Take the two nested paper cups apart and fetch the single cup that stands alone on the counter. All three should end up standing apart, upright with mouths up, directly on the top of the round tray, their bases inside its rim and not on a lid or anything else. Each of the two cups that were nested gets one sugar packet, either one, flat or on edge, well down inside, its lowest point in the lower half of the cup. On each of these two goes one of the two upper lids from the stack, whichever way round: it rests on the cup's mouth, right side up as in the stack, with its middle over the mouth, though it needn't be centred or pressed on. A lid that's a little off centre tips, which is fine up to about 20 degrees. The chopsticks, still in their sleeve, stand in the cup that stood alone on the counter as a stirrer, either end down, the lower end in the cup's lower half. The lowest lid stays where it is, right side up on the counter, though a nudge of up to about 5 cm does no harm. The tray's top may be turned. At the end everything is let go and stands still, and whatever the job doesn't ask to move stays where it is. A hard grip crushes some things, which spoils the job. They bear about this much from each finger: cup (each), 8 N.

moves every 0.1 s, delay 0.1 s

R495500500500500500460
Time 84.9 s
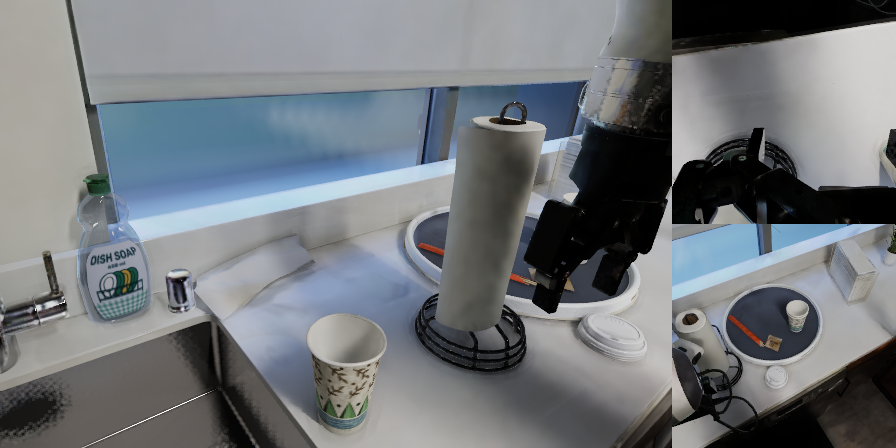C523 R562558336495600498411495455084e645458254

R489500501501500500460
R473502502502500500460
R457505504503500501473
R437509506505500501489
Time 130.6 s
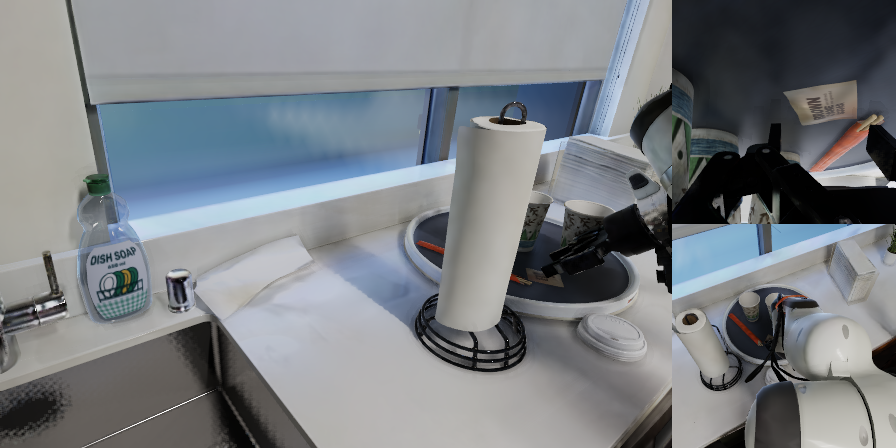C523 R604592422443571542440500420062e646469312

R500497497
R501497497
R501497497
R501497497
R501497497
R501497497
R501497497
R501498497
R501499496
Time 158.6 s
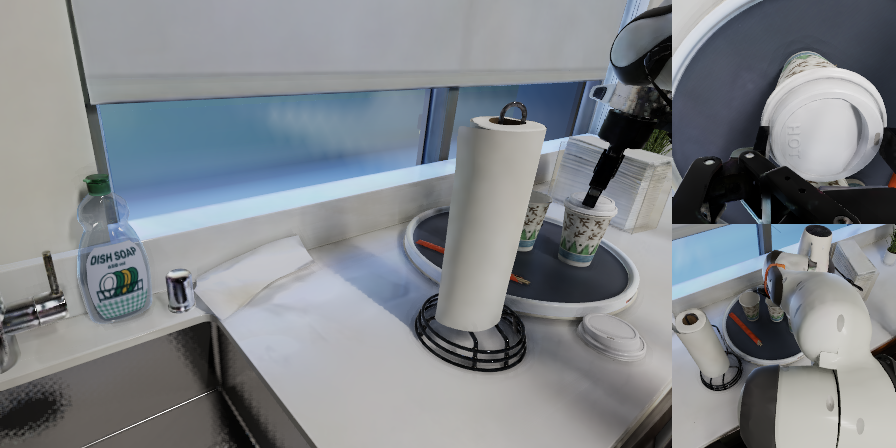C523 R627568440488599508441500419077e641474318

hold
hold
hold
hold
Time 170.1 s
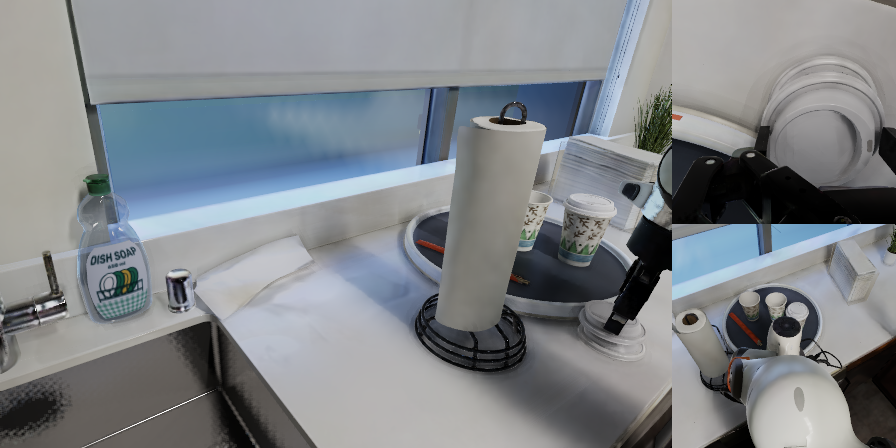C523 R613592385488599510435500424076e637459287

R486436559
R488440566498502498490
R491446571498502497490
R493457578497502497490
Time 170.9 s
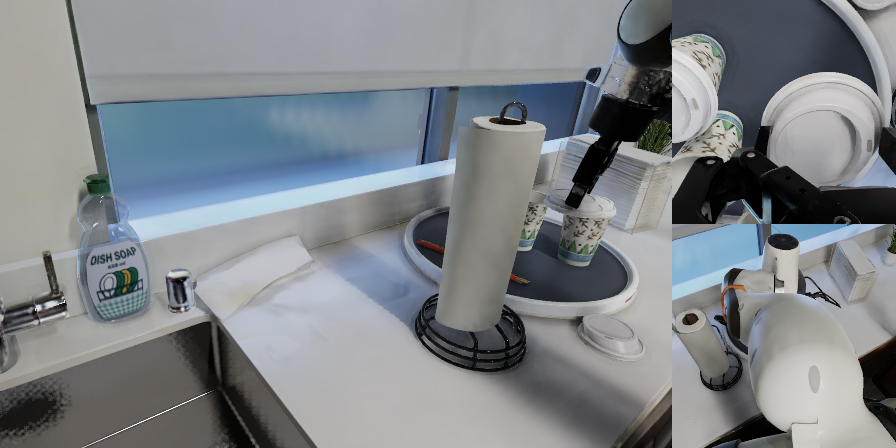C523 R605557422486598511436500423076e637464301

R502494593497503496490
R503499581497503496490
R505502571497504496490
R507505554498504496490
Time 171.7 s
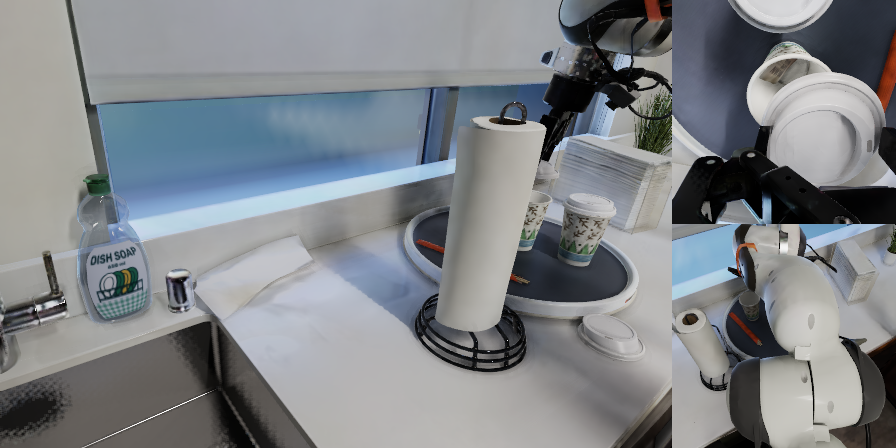C523 R602555452485598510437498422076e634481327

R513504509498505496490
R513504508498505496490
R513505508498504496490
R510505509499504497490
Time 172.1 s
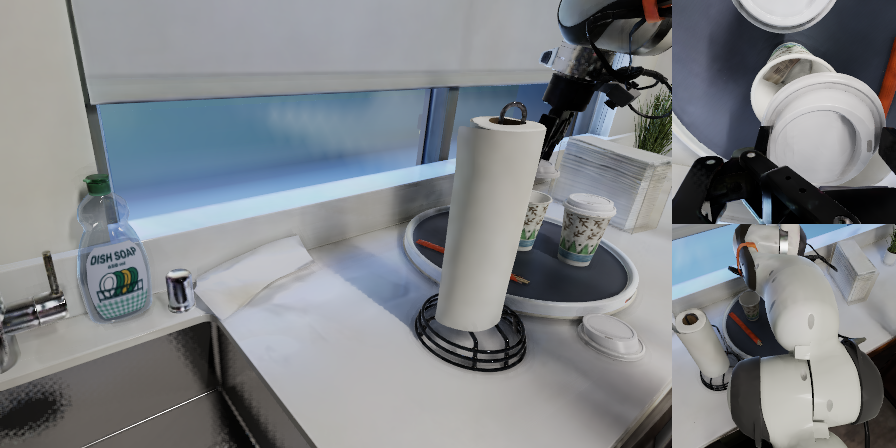C523 R604555452487599509436499423076e634483328

R506503509500502498490
R503500506
R502497503
R501496500
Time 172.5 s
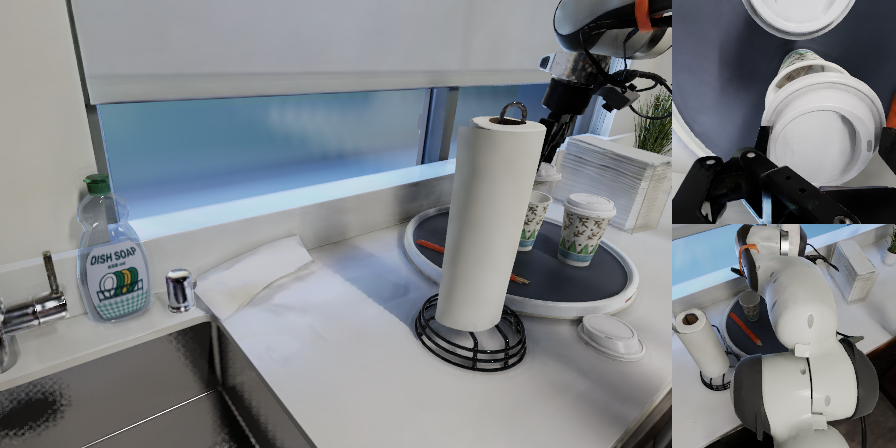C523 R605557454489599509434500425076e634485330

R500497498
R500498498
R500499497
R500500497
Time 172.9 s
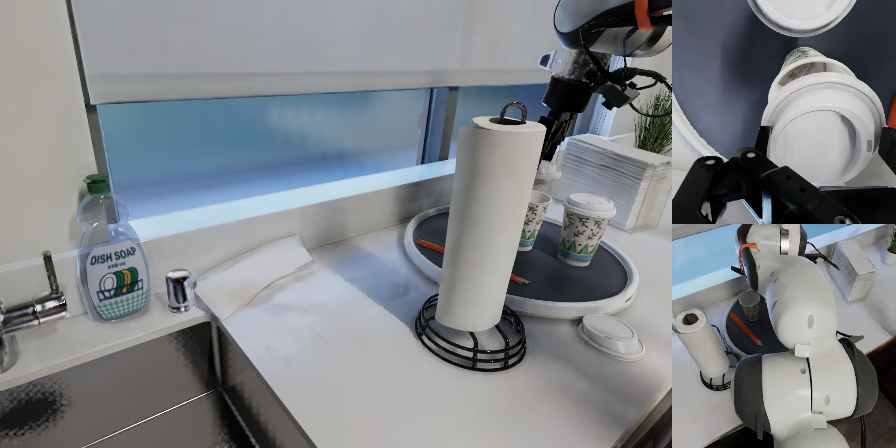C523 R605556454489599509434500424076e634485330

R500500497
R500500497
R500500497
R500500497
R500500497
R501500497
R501500497
R501500497
R501499498
R501499498
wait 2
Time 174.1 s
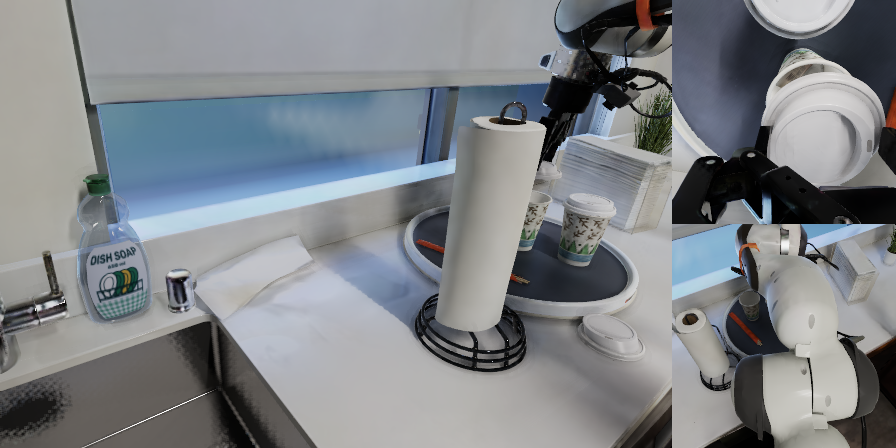C523 R606556454489599509434499425076e634485330

hold
hold
R499505502
R498510503
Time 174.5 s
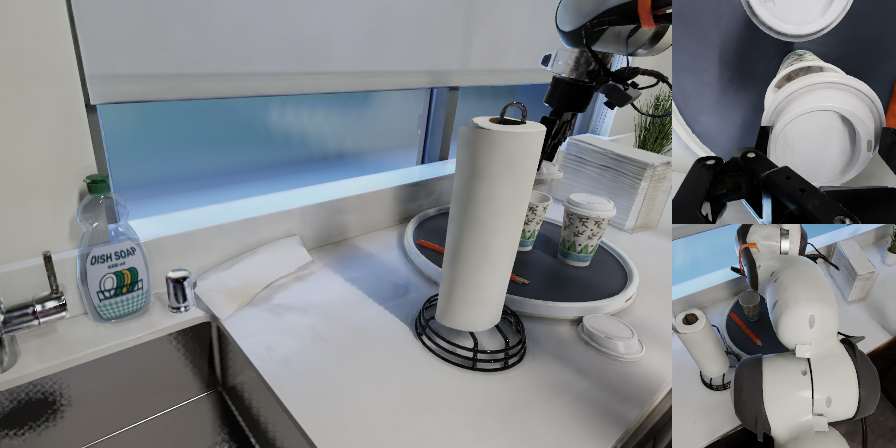C523 R606556453489599508434499424076e634484329

R498518504
R497524505
R498527505
R498527506
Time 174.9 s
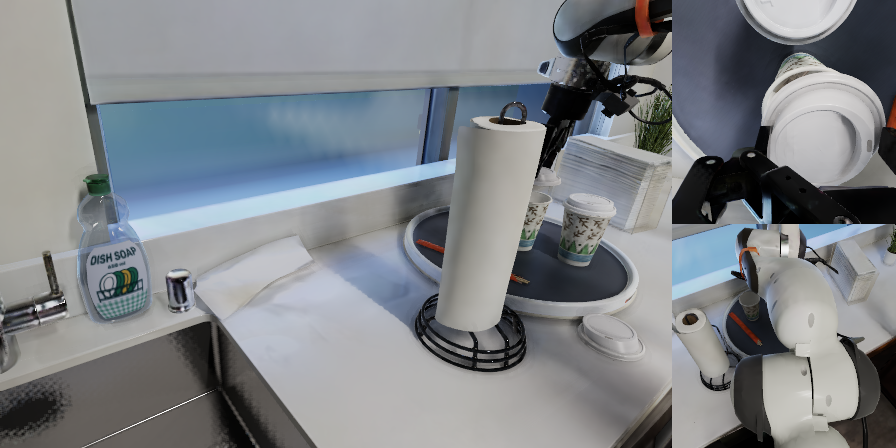C523 R605561453489599508434499425076e634484329

R498523507
R498519507
R499513508
R499509508
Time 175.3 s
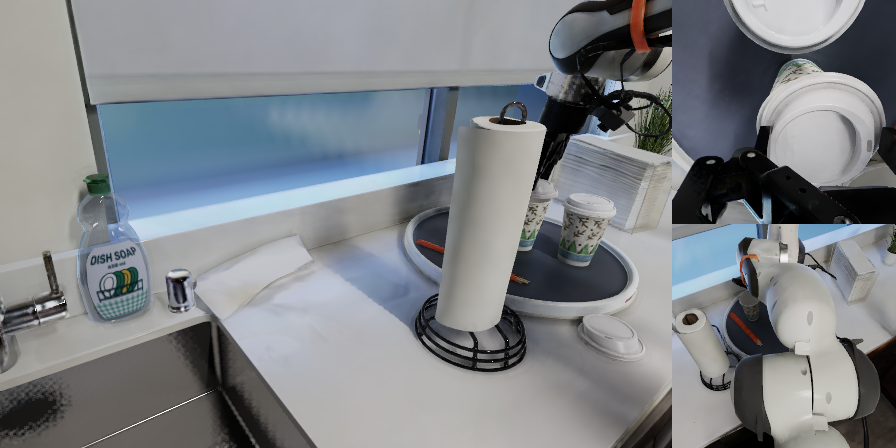C523 R605566452490599508434499425076e634485330

R499506509
R499505509
R499505509
R499505509
R499505508
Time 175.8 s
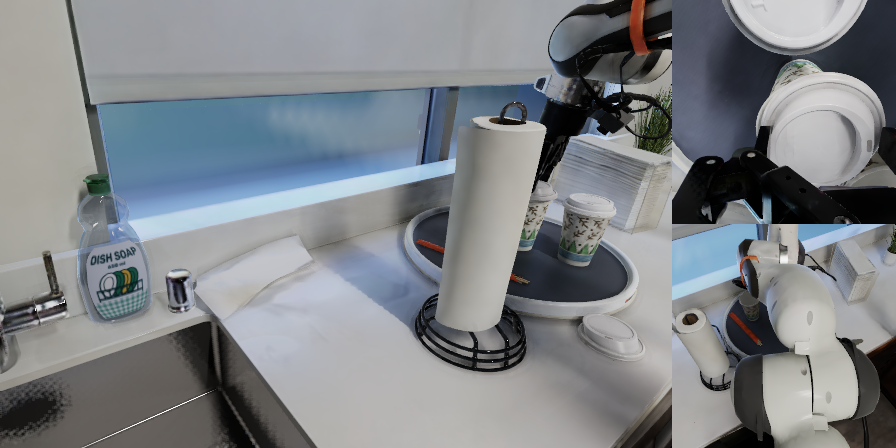C523 R605566453489599509434500425076e634485330

R499504508
R499501507
R499499506
R499498504
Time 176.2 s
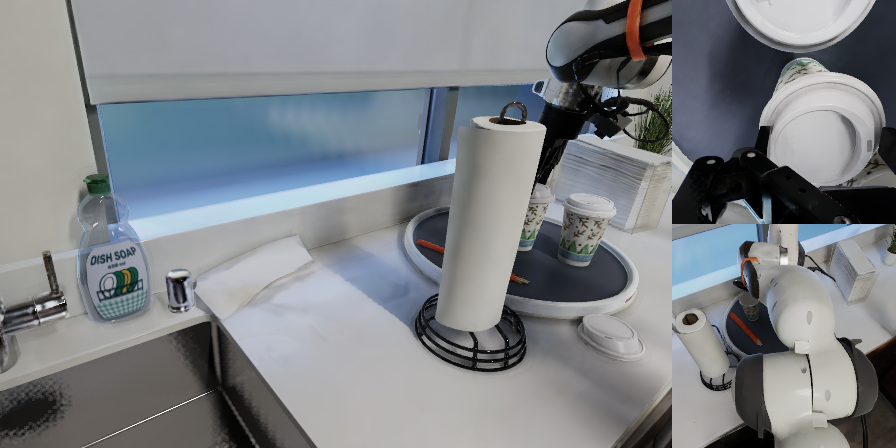C523 R605568454489599509434500425076e634486331

R500498501
hold
R500499498
R500500497
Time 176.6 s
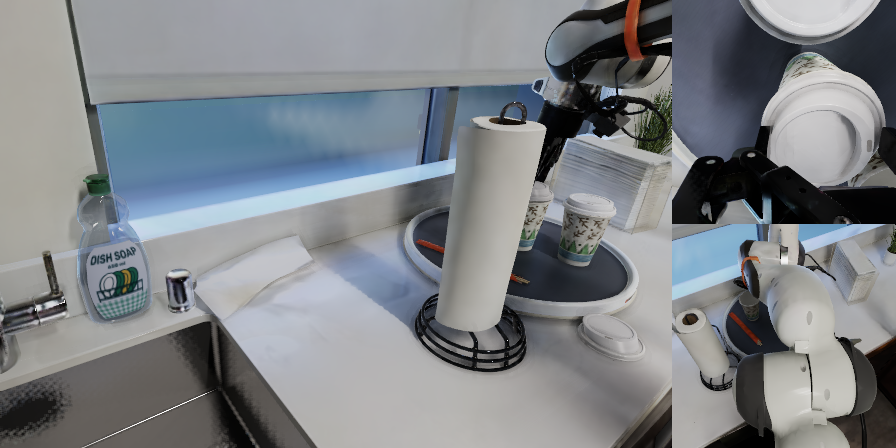C523 R605567455489599510434500424076e634487331

R500500497
R500500498
hold
hold
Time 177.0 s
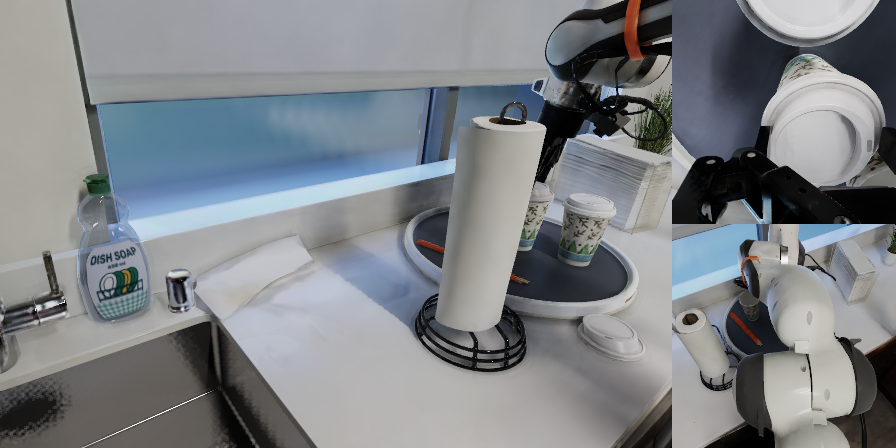C523 R605567455489599509435500424076e634487331

hold
hold
R499500499500500500514
R499500499500500500508
R499500499500500500508
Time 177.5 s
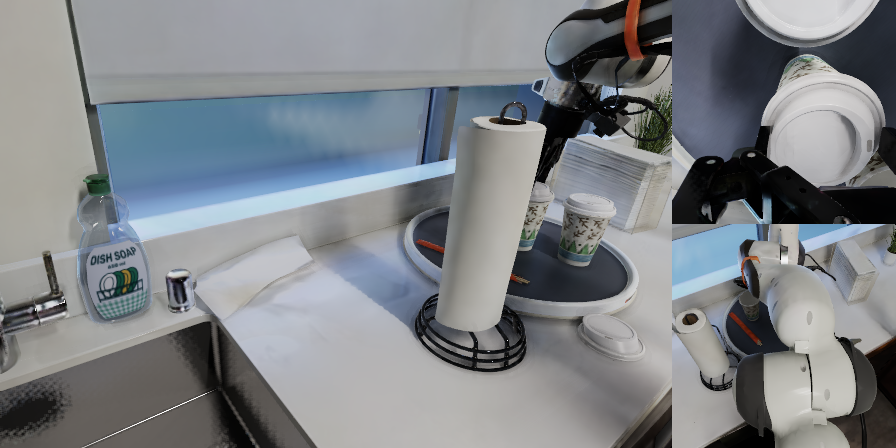C523 R605567455489599509435500424083e634487331

hold
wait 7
R501494500
R501488500
R498483496501501501500
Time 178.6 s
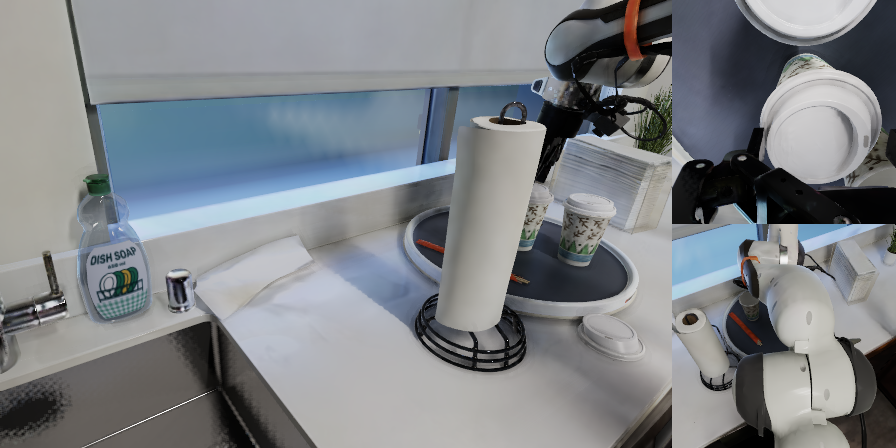C523 R605567455489599509435500424084e634486331

R494480493
R483478479505501506462
R472477466507501510462
R462483452512502515462
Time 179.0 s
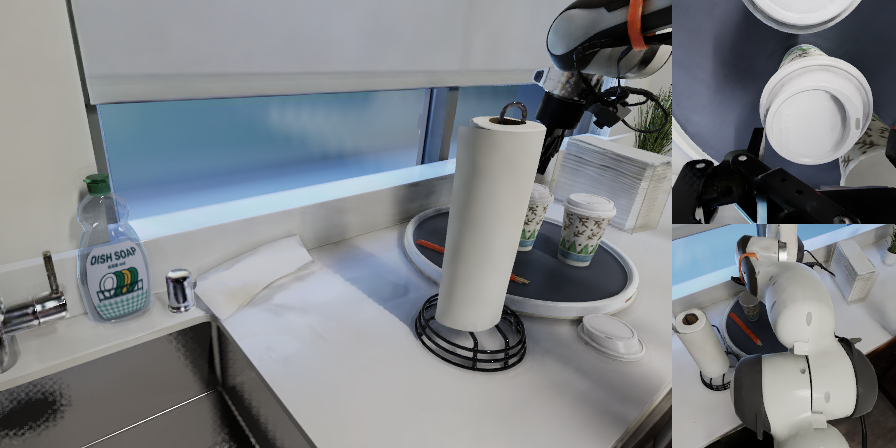C523 R601561454486598513435501424068e634482327

R459489440514502518478
R466503437515502519494
R475515438515503518500
R483535447517503519500
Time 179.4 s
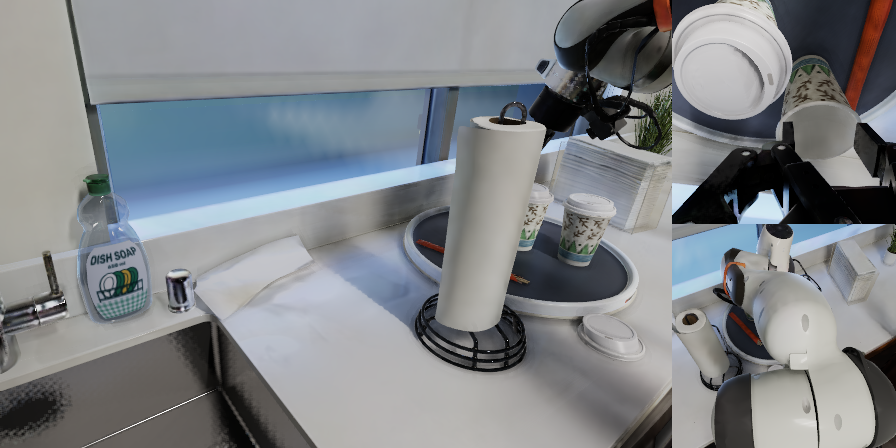C523 R583560442463588530435499424046e635471314

R487543459517503518500
R497543468514504513500
R501541478512504510500
R502533487509504508500
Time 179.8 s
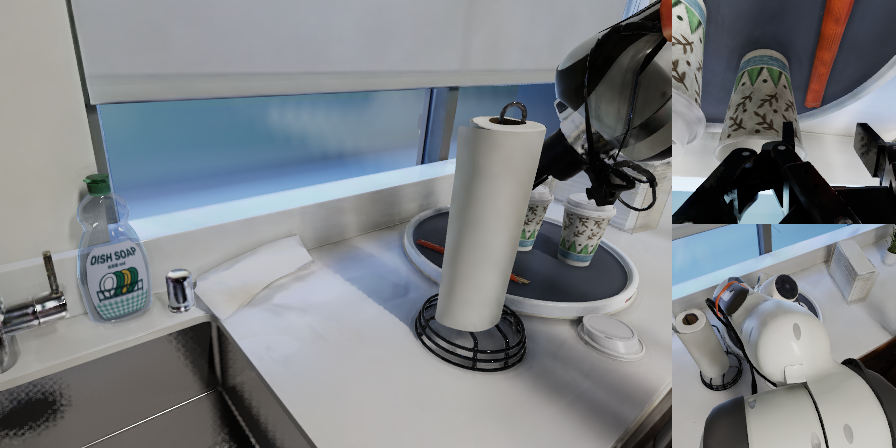C523 R579572433451576542434499425046e636469311

R500531495509503508500
R498534497508503509500
R496536499507503508500
R497528503505503507500
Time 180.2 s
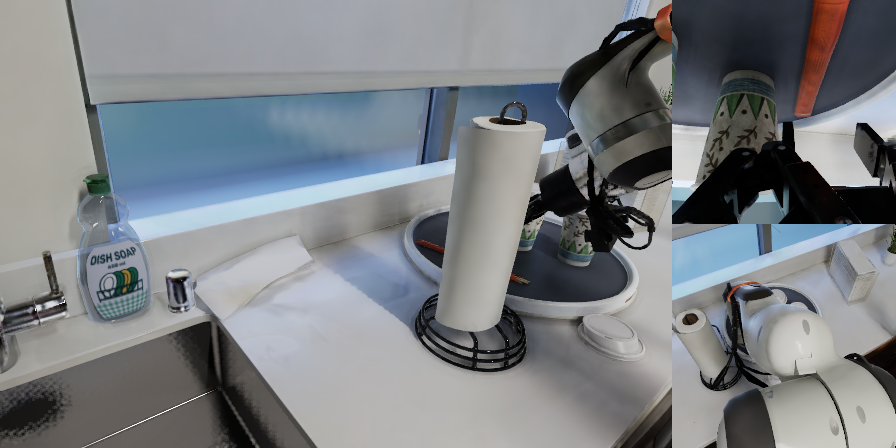C523 R577582429444566550433500425046e640472316

R495531506505503507500
R496526506504504506500
R495523505503503504500
R499515504501502503500
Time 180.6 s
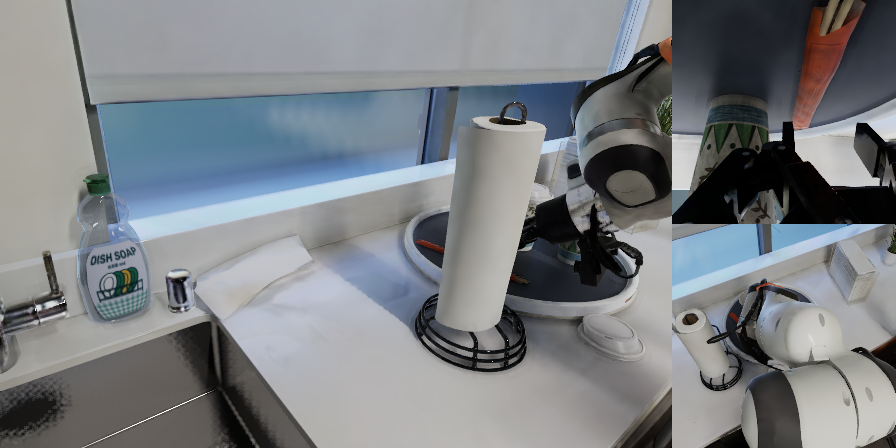C523 R576589430442561554432500426046e642476321

R499508503
R499503502
hold
R499502500
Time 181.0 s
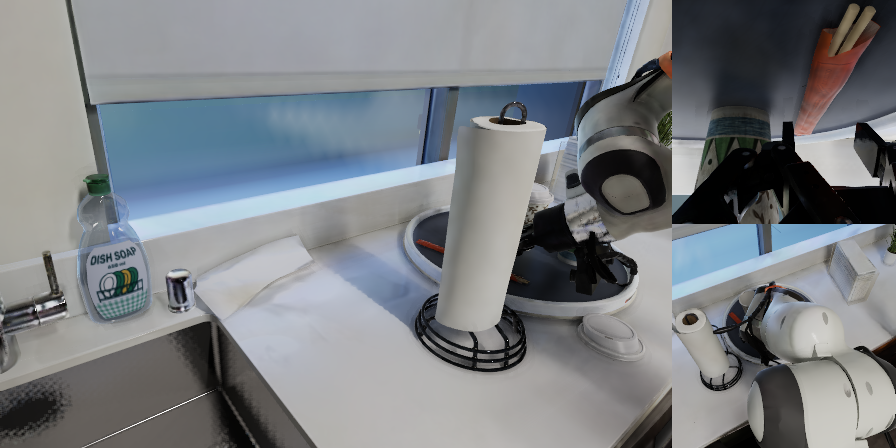C523 R575590431441560554432500426046e643477323

R500503499
R501503499
R502503500
R502503500
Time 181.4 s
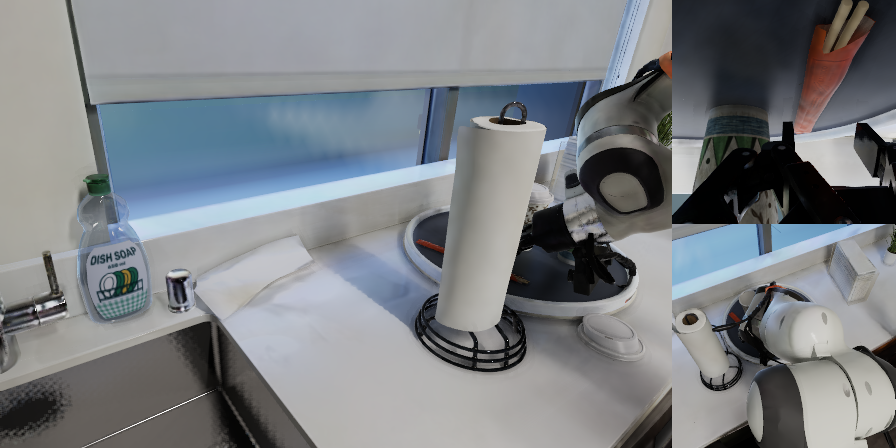C523 R575590430441560555432499427046e643477323

R501502500
hold
hold
hold
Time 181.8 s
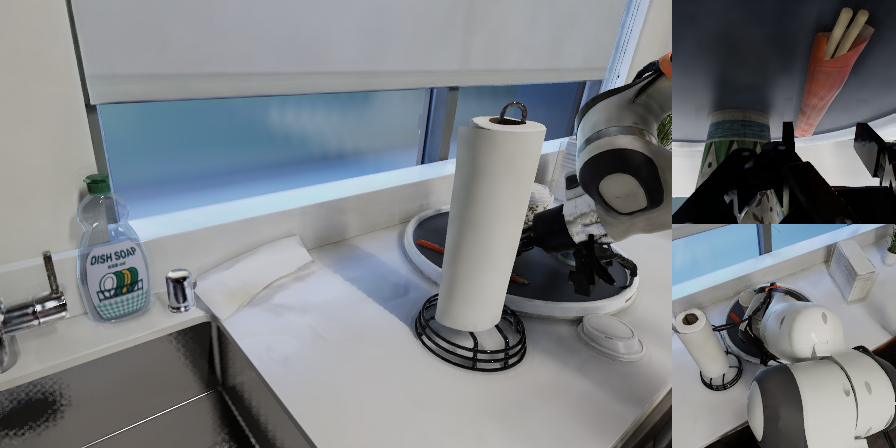C523 R575591430442560554431499427046e643478323

hold
R501503502
R501507504500499500500
R501511505
R500514505500498500500
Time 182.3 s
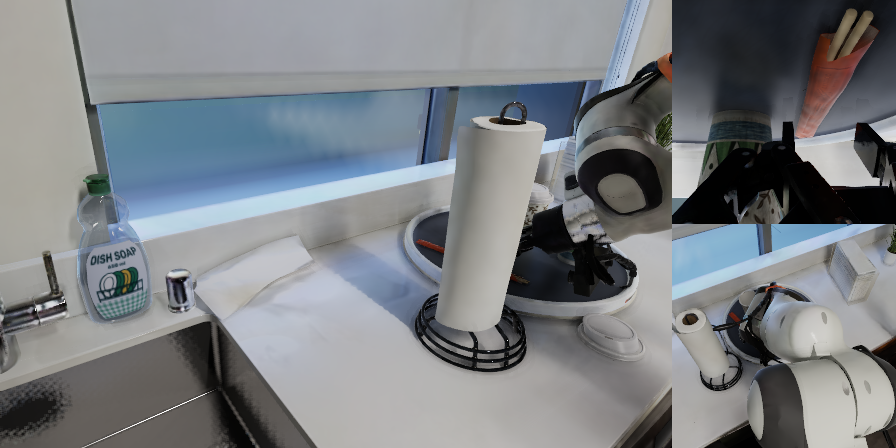C523 R576592431442560554431499427046e643479324

R499514504
R498512503e494505505
R498506502e493502502
R497501501
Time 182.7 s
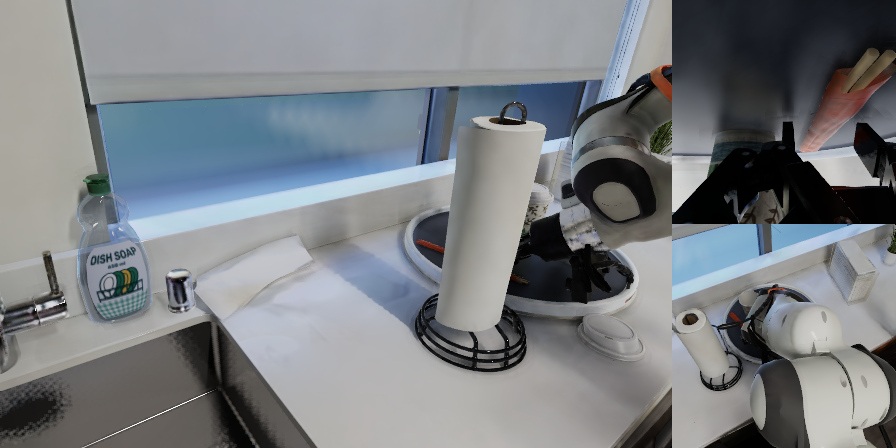C523 R576596432442561554432500427046e642480326

R497498499
R499498498
R499498498
R500498498
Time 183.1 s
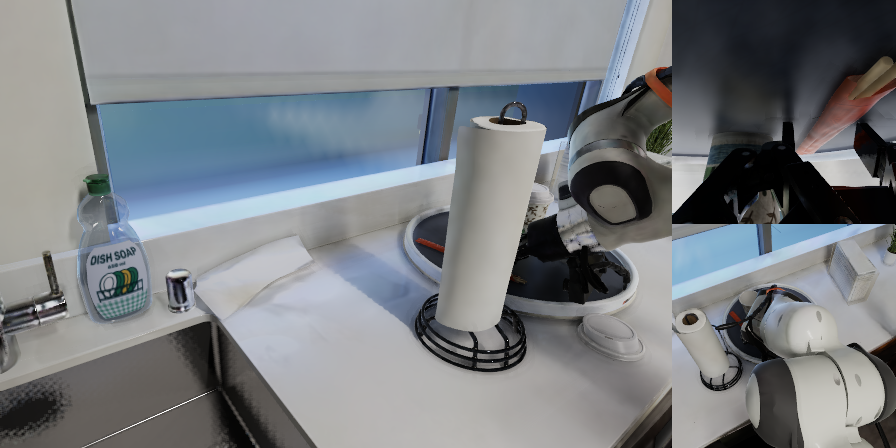C523 R576596433442561554432500427046e641481326

R500498497
R500499496
R500499496
R500499496
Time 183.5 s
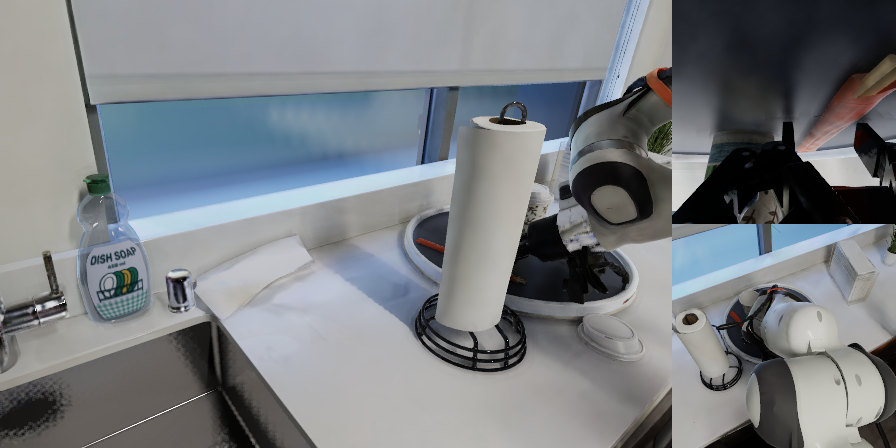C523 R576596433441560554432500427046e641481326

R500499496
R500499497
R501498497
R501498497
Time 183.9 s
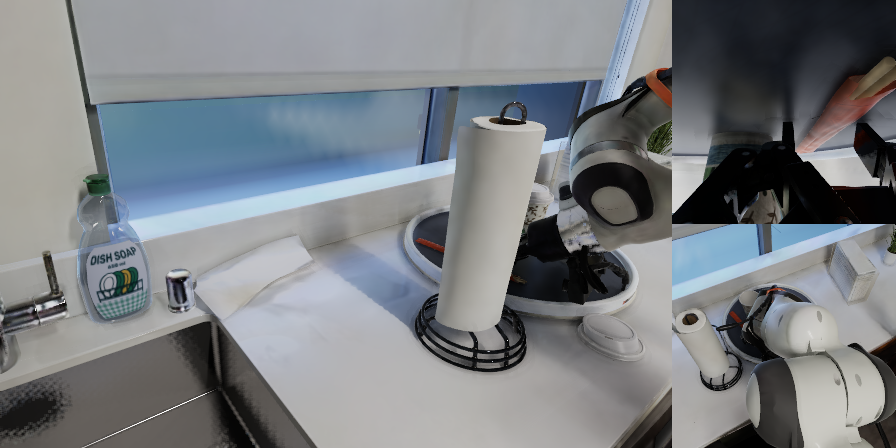C523 R575596433441560554432499426046e641481326

R501498497
R501498497
R501498499
R500498500
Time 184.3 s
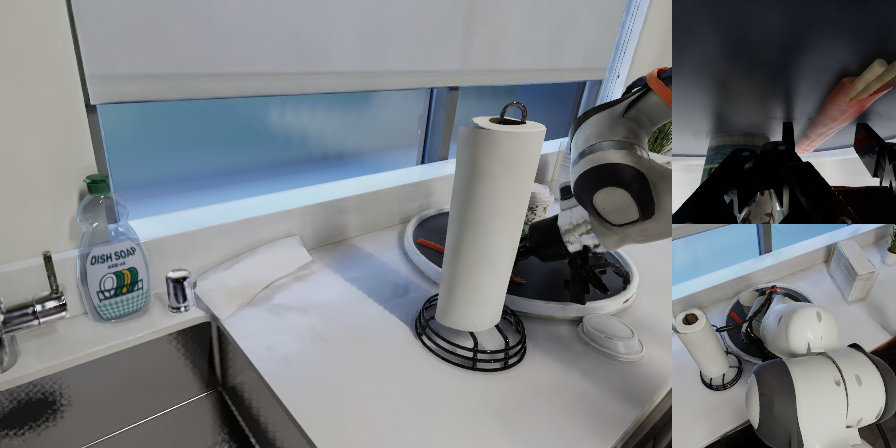C523 R575596432441560553433499426046e641480326

hold
hold
hold
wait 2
R500500501500500500466
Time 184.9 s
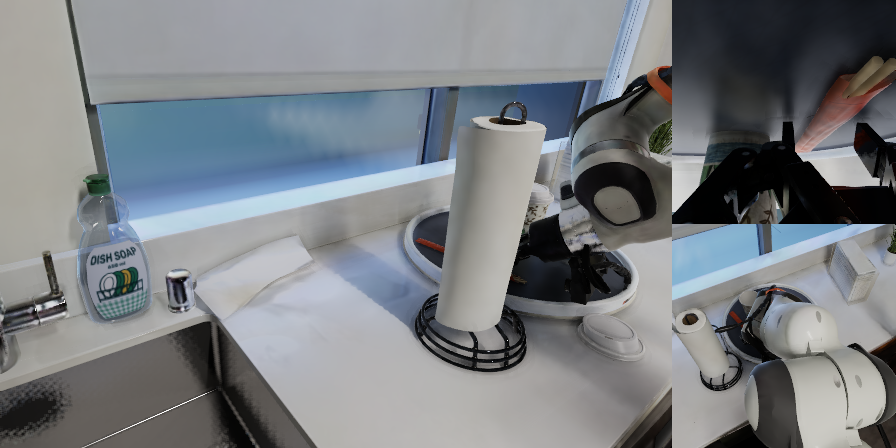C523 R576596432441560553433499426046e641480326

R500500501500500500466
R500500501500500500467
R500500501500500500483
R500500501500500500489
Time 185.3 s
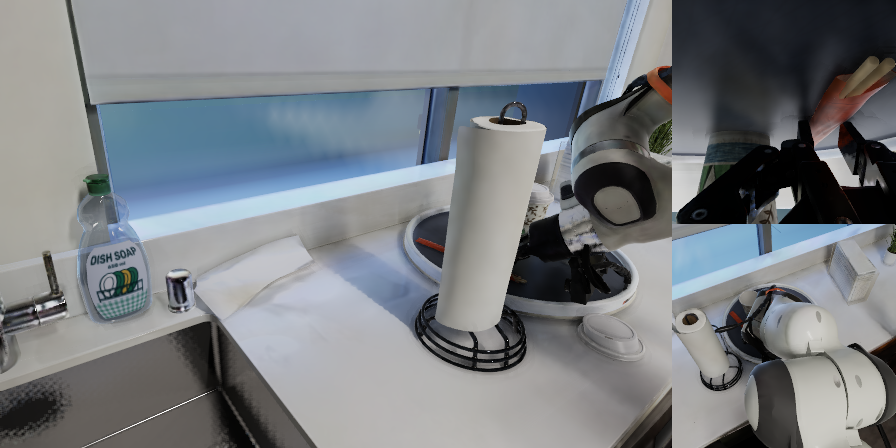C523 R576596432441560553433499426023e641480326

R500500501500500500489
R500500501500500500489
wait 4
R500495501
R500489501
R500474499
R500461496
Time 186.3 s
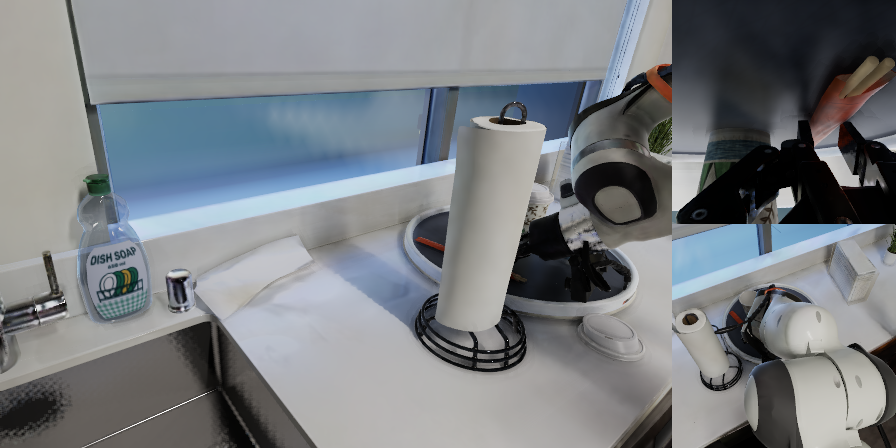C523 R575594432440560553433499426023e641479324

R501451491497501496490
R503455488496501493490
R504456485494501491490
R504461483494501491490
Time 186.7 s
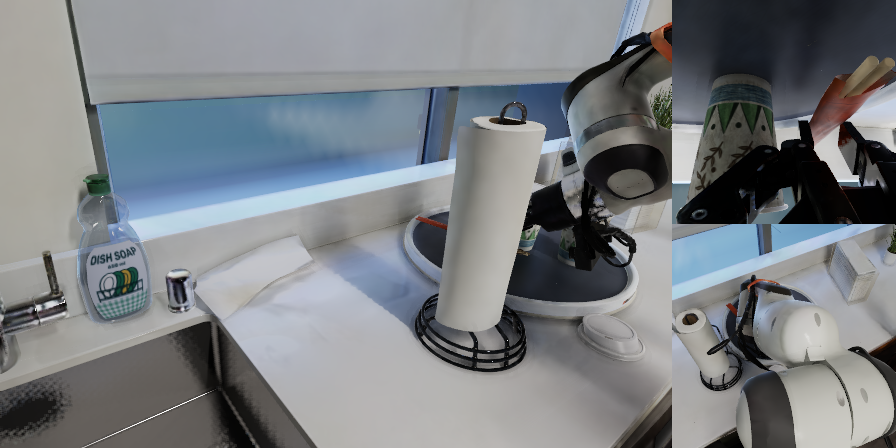C523 R574579433442564551433499425023e640473317

R506465485492501490490e483476461
R507468486491502489490
R506474486491502489490
R503468486490501489490
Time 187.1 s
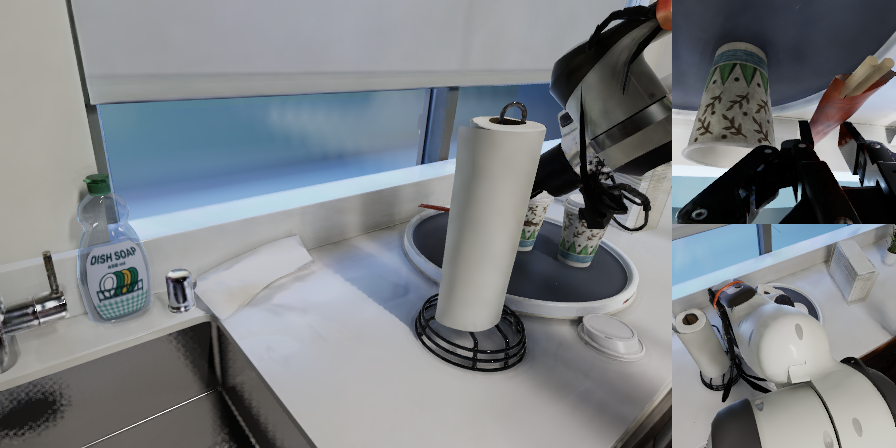C523 R574567430451575544433500426023e636467307

R506467486489502487490
R508455489484502482490
R509460494487503485490
R509445500483503481490
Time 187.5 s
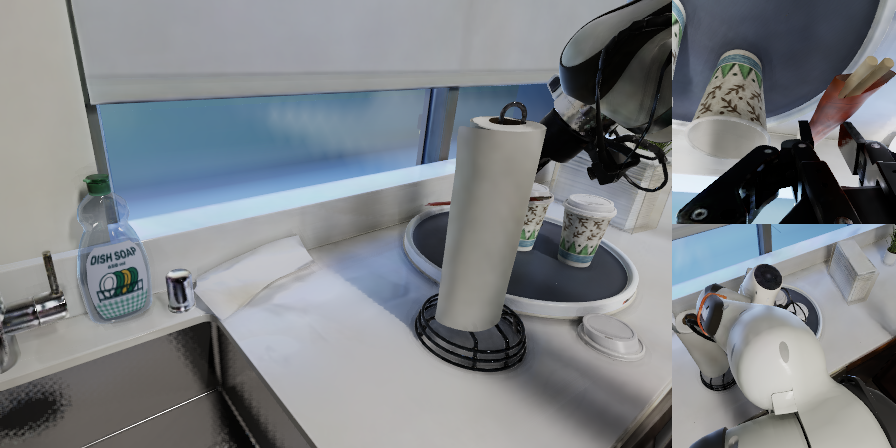C523 R576556425466589532431500427023e634464300

R511444509482502480490
R513442517480501478490
R514450532482501481490
R514464545484500484490
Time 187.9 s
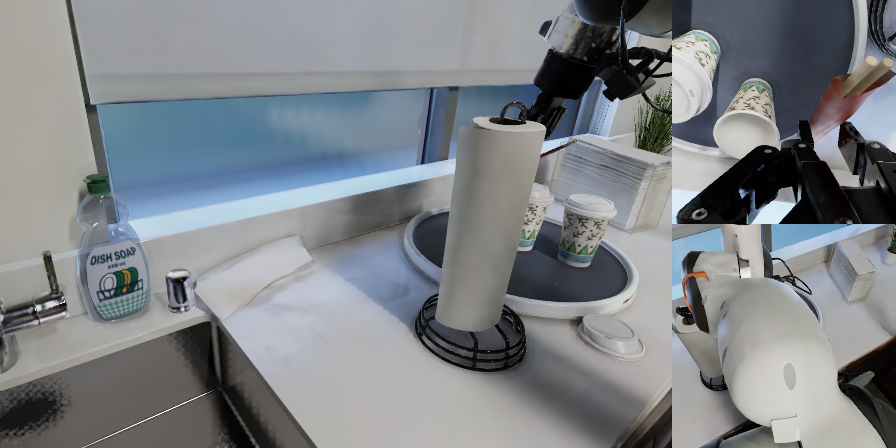C523 R584536424490598515429504429023e633466304

R512486555486500488490
R511502559488499491490
R504512552491499495490
R498515542494499498490
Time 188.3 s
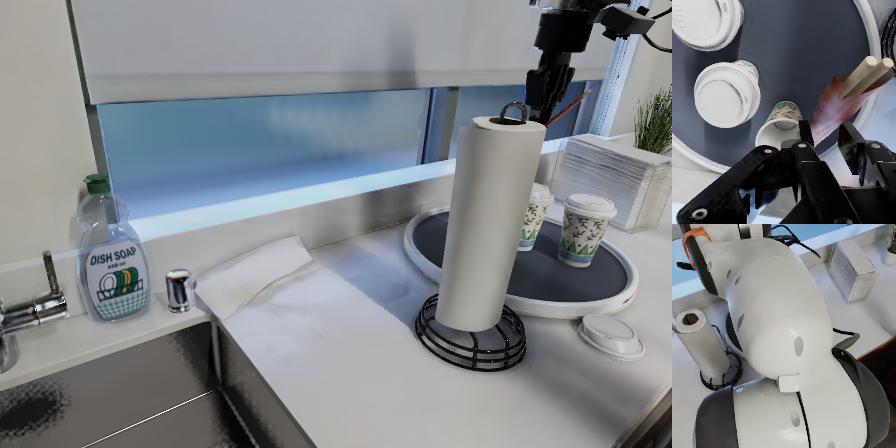C523 R591532434501600504428504430023e630474317

R493512529497498500490
R491506518499497500490
R490502511500496501490
R491501508500496501490
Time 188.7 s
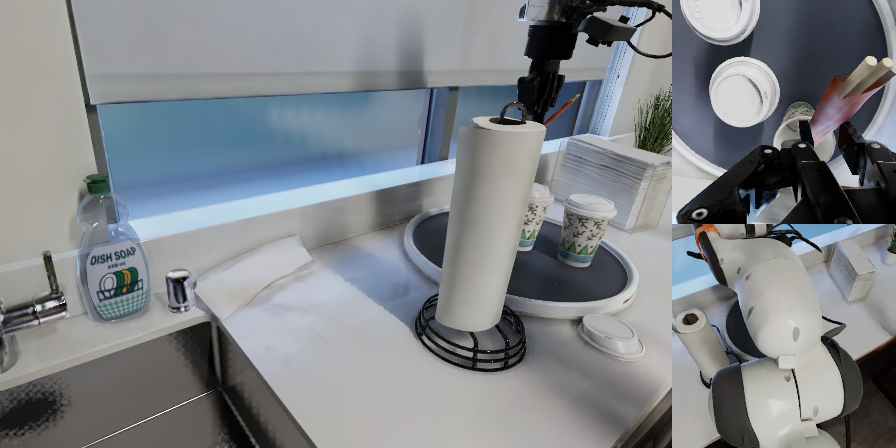C523 R591535440502600501428503431023e628482326

R492503507500496501490
R493505507499497501490
R493505507499497501490
R495504507500497501490
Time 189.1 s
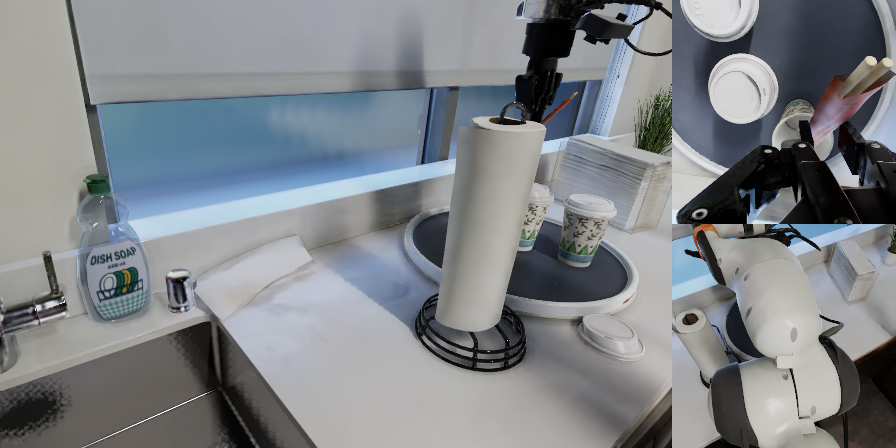C523 R590535440502600501429502430023e627484328

R496501505
R499499502
R500497500
R500497498
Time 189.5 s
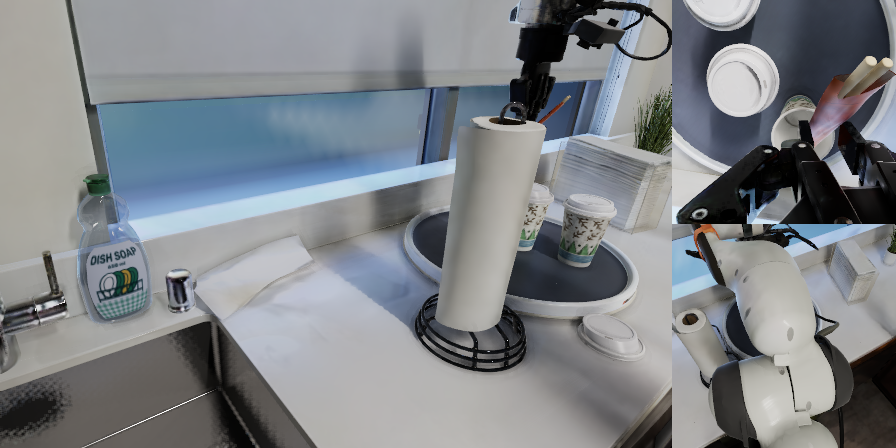C523 R589536442502600501430502429023e626486329

R500498498
R500499497
R500500497
R500500497
R500500497
R500500497
R500500497
R500500497
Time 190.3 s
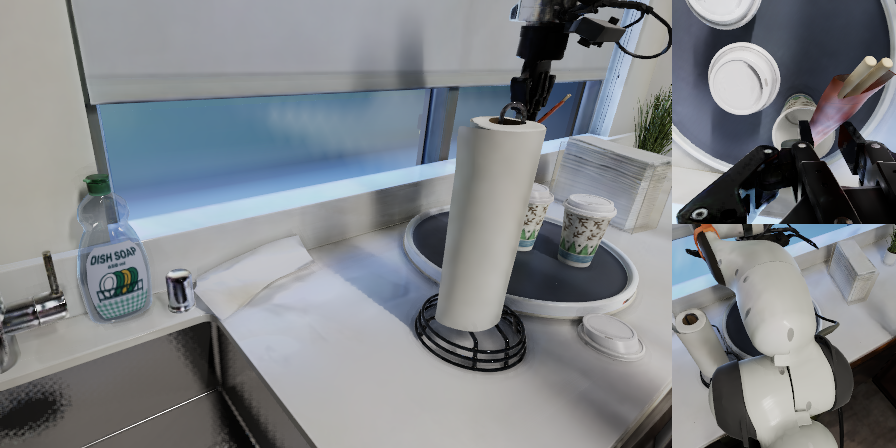C523 R589535442502600501430502429023e626486329

R501500497
R501500498
R502500498
R501500498
R501500498
R501500498
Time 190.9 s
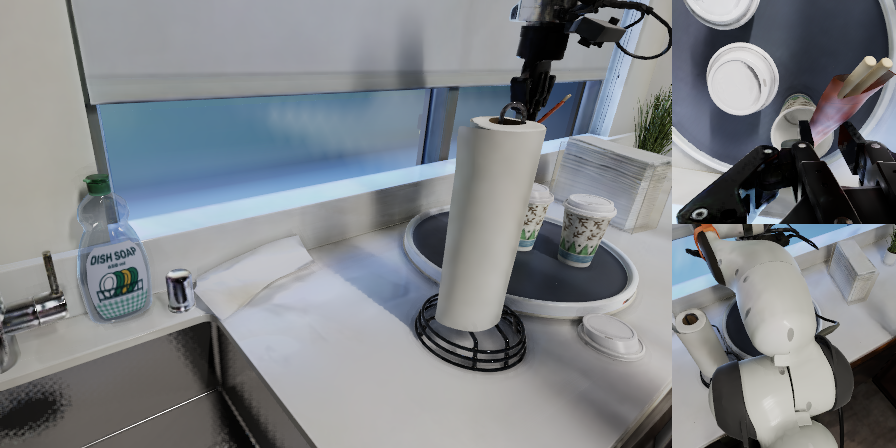C523 R589535442501600501430502429023e626486329

hold
hold
R500505501500499499490
R499511503
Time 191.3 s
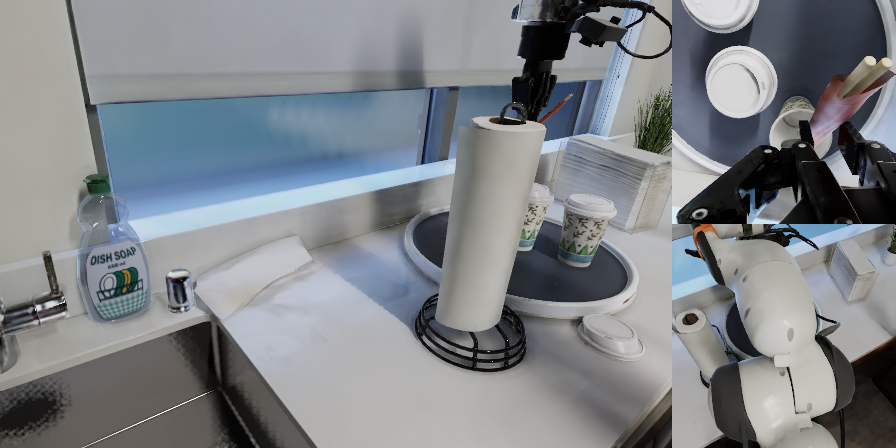C523 R589535441502600501430502429023e626485329

R498524504500497497490
R497535506500496495490
R495544509500494494490
R494548512501494492490
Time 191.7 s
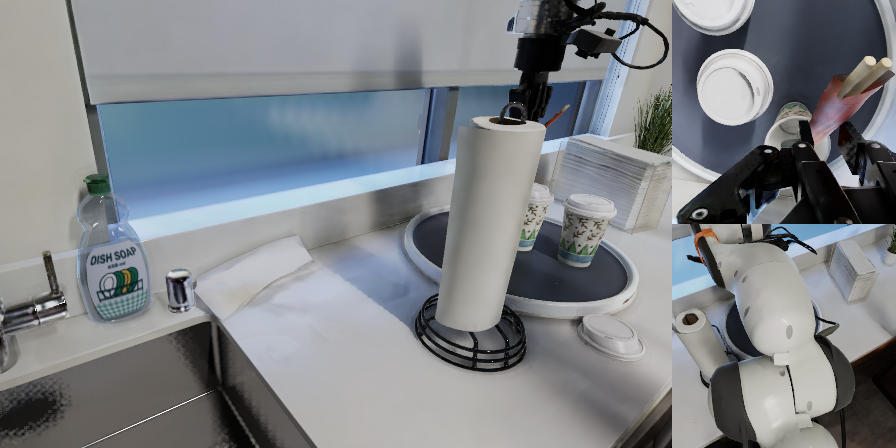C523 R588544440504600498432501427023e626486329

R493548515501493491490
R492548517502493491490
R492541518502494492490
R493535518502494492490
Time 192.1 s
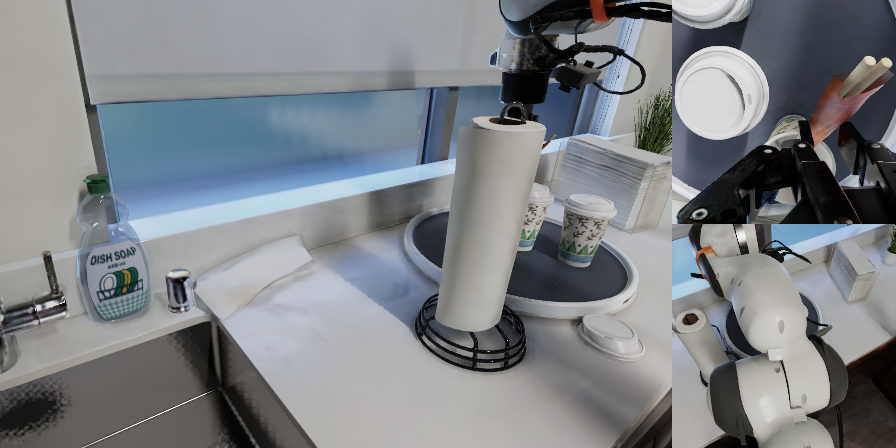C523 R587556440509600496436503424023e624488331

R495525517503495493490
R495518517503496495490
R496510516504497496490
R497505516504498496490
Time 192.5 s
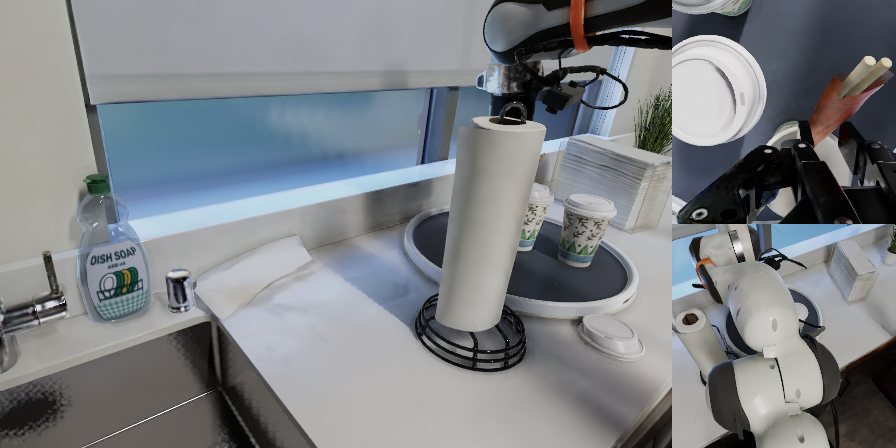C523 R586563441512599496438504422023e623491332

R498503515504498497490
R498503515503498497490
R497503514503498497490
R497503514503498497490
R496502513503498497490
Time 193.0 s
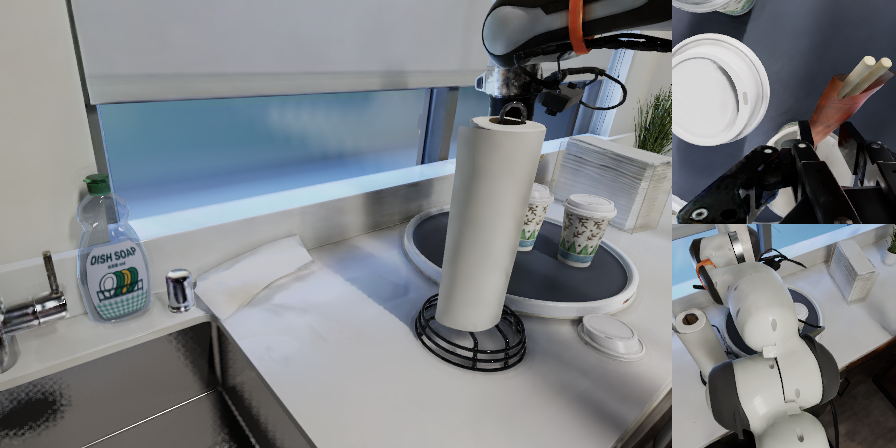C523 R586563442514599497439506421023e622492333

R496501512503499499490
R497500509
R499499506
R501498504
